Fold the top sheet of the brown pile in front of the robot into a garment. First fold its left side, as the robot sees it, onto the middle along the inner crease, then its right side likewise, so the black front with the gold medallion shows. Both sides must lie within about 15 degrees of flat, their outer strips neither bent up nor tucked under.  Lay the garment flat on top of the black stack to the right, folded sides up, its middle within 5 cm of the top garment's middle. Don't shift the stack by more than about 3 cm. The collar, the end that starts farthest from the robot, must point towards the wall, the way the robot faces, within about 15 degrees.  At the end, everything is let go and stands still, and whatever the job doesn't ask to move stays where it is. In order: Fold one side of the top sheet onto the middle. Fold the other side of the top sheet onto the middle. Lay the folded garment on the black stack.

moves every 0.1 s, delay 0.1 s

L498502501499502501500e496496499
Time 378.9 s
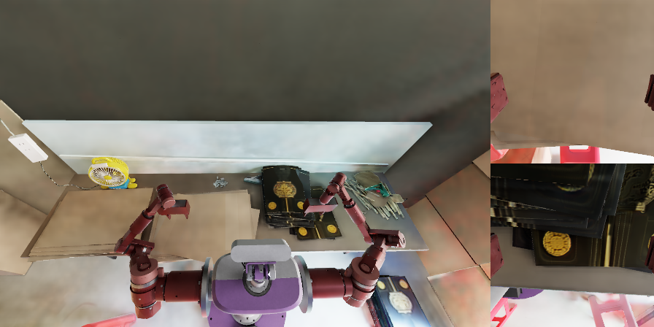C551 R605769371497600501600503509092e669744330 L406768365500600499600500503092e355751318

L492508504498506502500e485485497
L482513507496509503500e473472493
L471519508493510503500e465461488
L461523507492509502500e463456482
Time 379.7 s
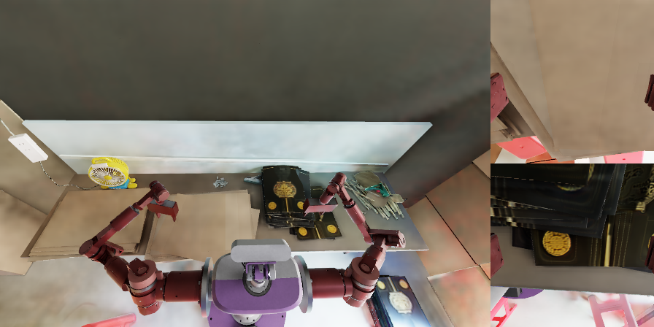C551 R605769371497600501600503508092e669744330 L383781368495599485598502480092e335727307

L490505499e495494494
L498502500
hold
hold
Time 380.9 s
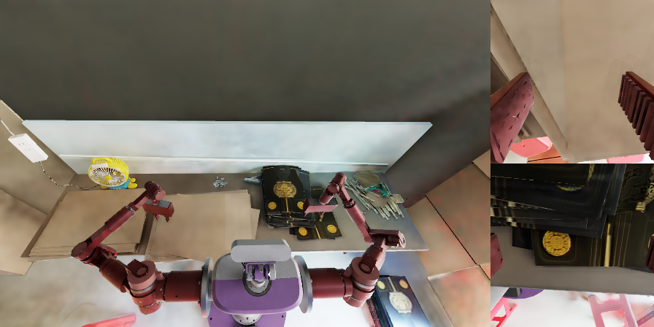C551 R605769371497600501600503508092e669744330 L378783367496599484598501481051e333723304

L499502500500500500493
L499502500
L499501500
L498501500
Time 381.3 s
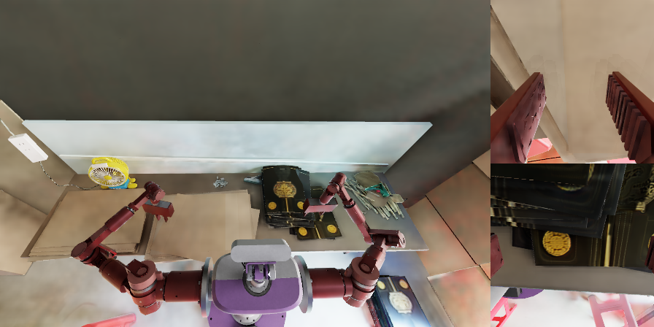C551 R605769371497600501600503508092e669744330 L378784367496599484598501481039e333723303

L498502500
L498502500
L498502500
L499502500
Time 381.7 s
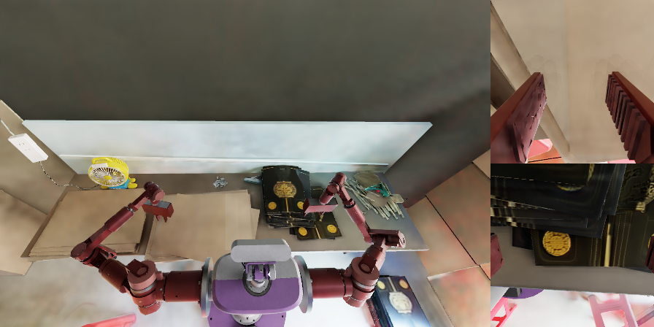C551 R605769371497600501600503508092e669744330 L377785367496599484598501481039e332723303

L499503500
L499502500
L499502499
L500502500
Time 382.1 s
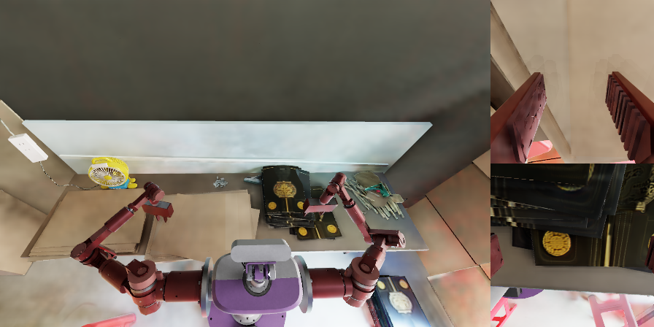C551 R605769371497600501600503508092e669744330 L377786367496599484598501481039e332723302

L500502500
L500503500
L500503500
L500502500
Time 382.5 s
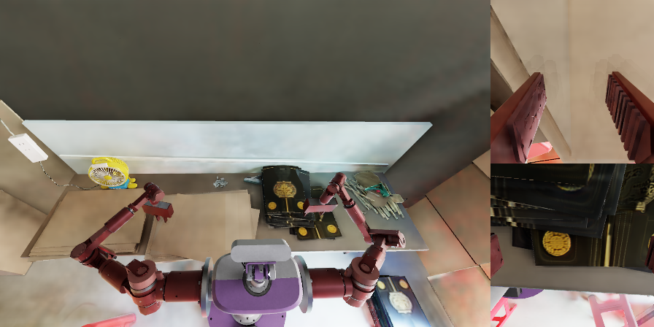C551 R605769371497600501600503508092e669744330 L377787367496599484598501481039e332723302

L500502500
L500503500
L500503500
L499502500
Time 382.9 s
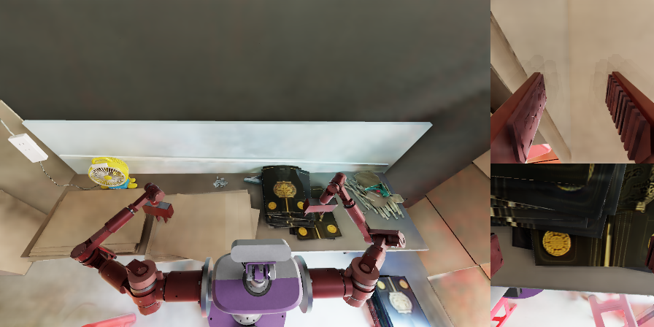C551 R605769371497600501600503508092e669744330 L377787367496599484598501481039e332723302

L499502500
L500503500
L500503500
L500503500
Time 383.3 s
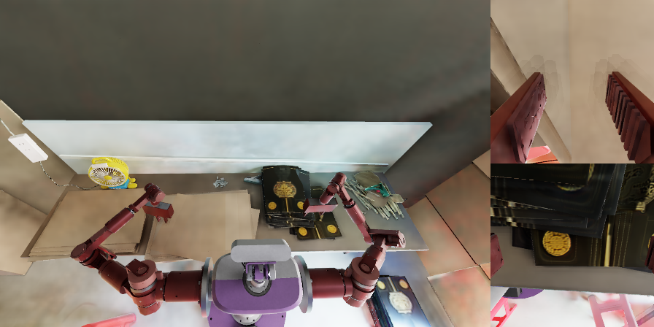C551 R605769371497600501600503508092e669744330 L376788367496599484598501481039e332724302

L500502500
L500502500
hold
L500502500
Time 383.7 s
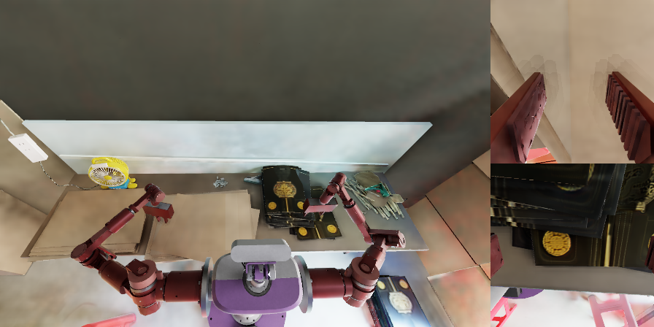C551 R605769371497600501600503508092e669744330 L376789367496599484598501481039e332724302

L500503500
L500502500
L500502500
L500503500
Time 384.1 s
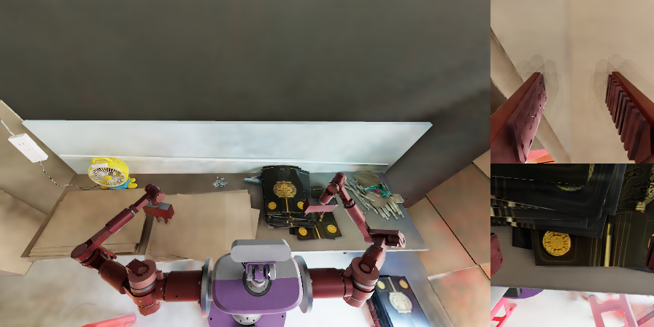C551 R605769371497600501600503508092e669744330 L376790367496599484598501481039e332724302

L500503500
L500503500
L500502500
hold
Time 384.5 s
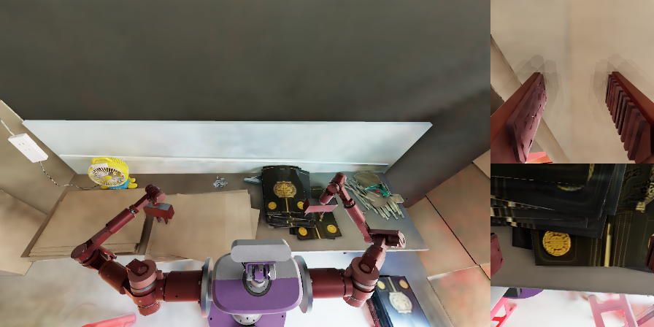C551 R605769371497600501600503508092e669744330 L376791367496599484598501481039e332724302

L500502500
L500503500
L500503500
L500502500
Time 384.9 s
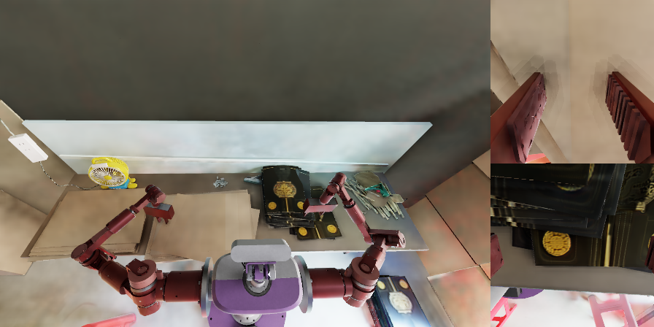C551 R605769371497600501600503508092e669744330 L376792367496599484598501481039e332724302

L500502499
L500503500
L500500500
L500500500
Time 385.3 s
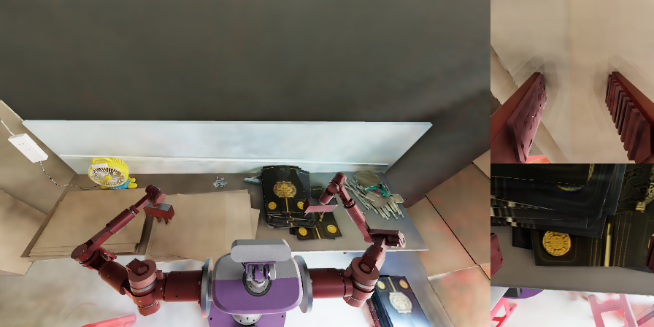C551 R605769371497600501600503508092e669744330 L376792367496599484598501480039e332724301

L500500500
L500499500
hold
L500499500
L500498500
L500499500500500500461
L500500500500500500461
L500500500500500500484
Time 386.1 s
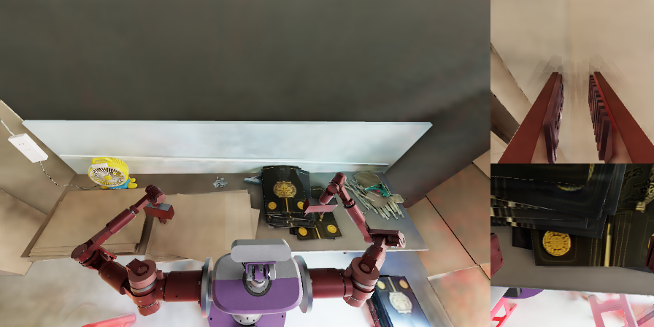C551 R605769371497600501600503508092e669744330 L376792367496599484598501480011e332724301

L500500500500500500495
L500500500500500500495
L500500500500500500495
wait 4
L499492499501499506495
